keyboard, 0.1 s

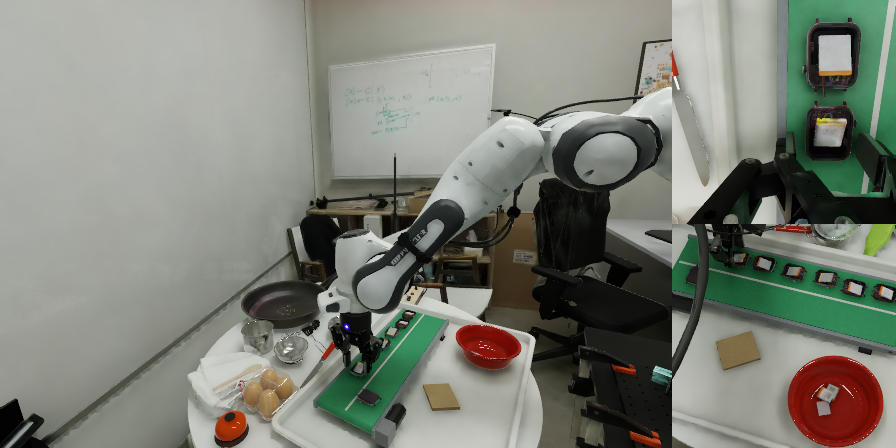R 30 539 713, 0 100 1, 82 1 -57, 51. Camera 604, -1 24 97, 100 4 0

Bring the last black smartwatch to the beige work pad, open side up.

> d1 r7 s5 k3 j2 z12
